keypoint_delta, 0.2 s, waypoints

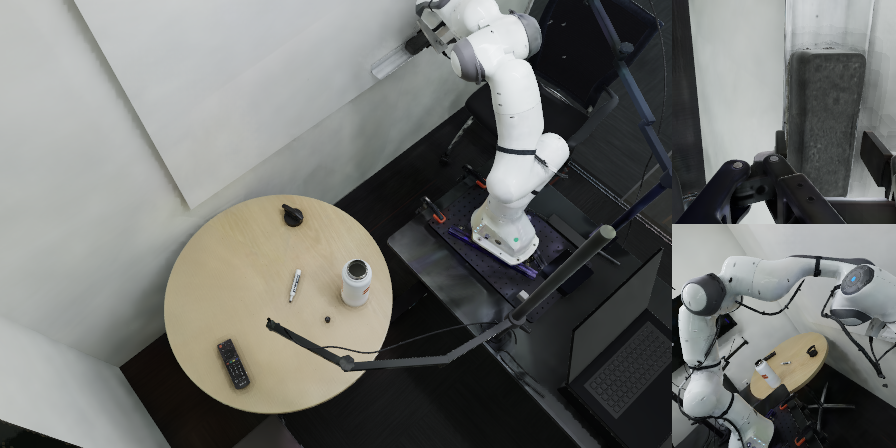R 331 1315 1453, -31 86 41, -59 -51 62, 57. Camera 1582, 0 89 46, 100 0 0

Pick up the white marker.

R509471484498498502503503497
